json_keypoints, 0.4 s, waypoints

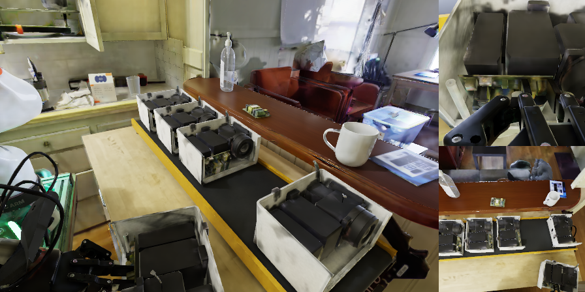R 257 -313 75, 88 -4 -47, -4 -100 2, 24. Camera 313 -607 496, 32 81 -49, 94 -35 3
{"arm": {"points": [151.2, -308.1, 131.4, 257.9, -291.1, 74.6, 256.1, -335.4, 75.4]}}

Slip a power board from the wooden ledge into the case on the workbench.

{"arm": {"points": [151.2, -308.1, 131.3, 258.1, -284.8, 74.5, 255.9, -341.8, 75.6]}}
